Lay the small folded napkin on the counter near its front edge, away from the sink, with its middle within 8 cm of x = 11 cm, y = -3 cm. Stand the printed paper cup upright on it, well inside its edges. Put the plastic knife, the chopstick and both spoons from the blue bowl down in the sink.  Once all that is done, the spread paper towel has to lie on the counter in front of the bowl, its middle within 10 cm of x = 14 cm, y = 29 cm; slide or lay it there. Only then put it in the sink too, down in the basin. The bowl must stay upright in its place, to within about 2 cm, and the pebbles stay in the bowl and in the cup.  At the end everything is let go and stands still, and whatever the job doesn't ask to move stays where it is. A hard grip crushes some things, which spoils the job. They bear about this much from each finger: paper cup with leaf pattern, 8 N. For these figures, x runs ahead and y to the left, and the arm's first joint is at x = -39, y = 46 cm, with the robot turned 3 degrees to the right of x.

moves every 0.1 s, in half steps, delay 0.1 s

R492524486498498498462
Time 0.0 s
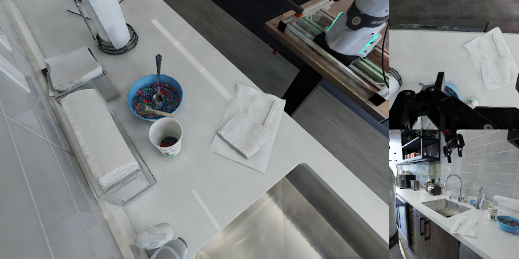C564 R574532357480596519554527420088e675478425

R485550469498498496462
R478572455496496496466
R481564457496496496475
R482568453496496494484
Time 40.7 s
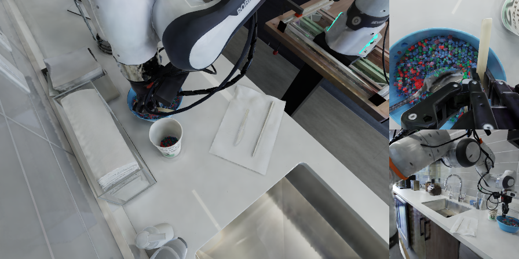C564 R470624330500600500461500408011e575524381

R528360489500470508490
R557394478500468508490
R583432471502470506490
R597466467504470506490
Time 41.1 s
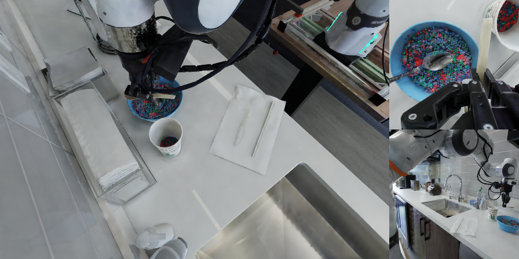C564 R472607327497600497471496404011e579515382

R575492479504478506490
R573504479506478508490
R573508479506478510490
R581508471504478512490
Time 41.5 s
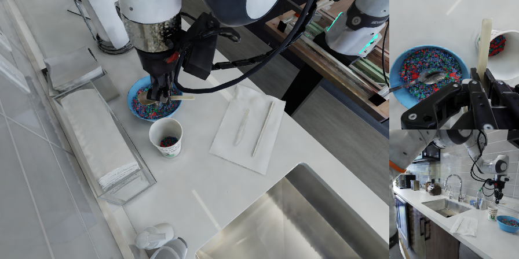C564 R484603321497600497481496402011e586505382

R565506478504482512490
R569502476504480512490
R571502472504480514490
R579504465502478514490
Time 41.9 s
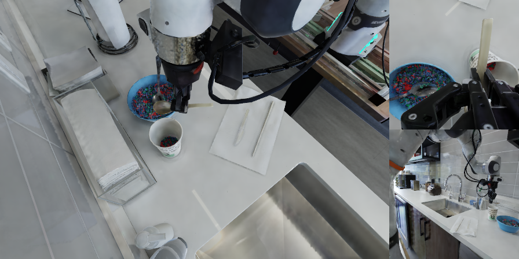C564 R494604315496600497488496401011e591500381

R563504474502482512490
R565504470502482512490
R563506466502480512490
R570508456502478514490
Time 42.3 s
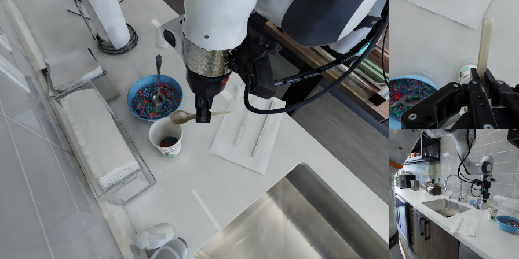C564 R505604309494600496497496400011e597495381

R557508466502482512490
R557508460502482514490
R558510456502482514490
R562512446502480514490
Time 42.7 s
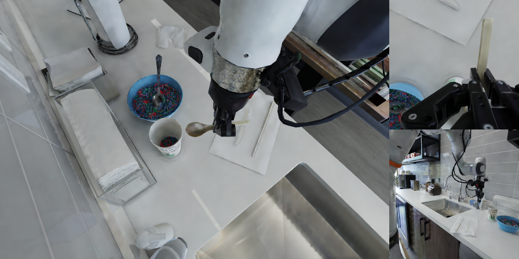C564 R514606303492600496505496400011e600493380

R550510458500484512490
R550512452500484512490
R550514448500484514490
R554518440500482514490
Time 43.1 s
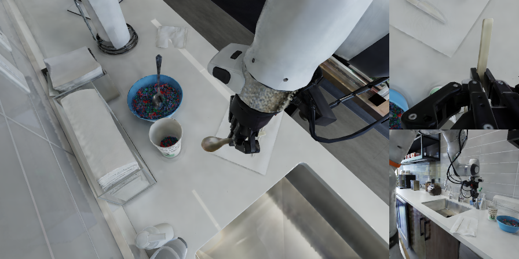C564 R522607295491599495513496401011e602492378

R546516450500486512490
R544518444498484512490
R542522439498484512490
R546528430498482512490
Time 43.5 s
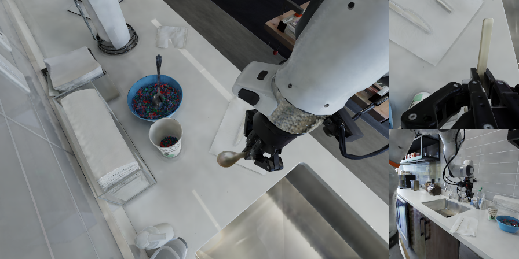C564 R531609286488599494521497402011e605493374

R536528439498484512490
R538530433498484512490
R539532427498482512490
R543534419496482512490
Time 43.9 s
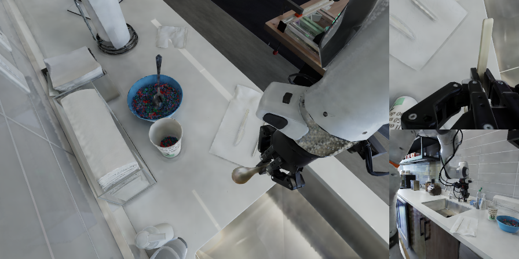C564 R538612280487599494527498404011e606494372

R532528429496486510490
R533530425496484510490
R533530419496482510490
R539532409496480512490
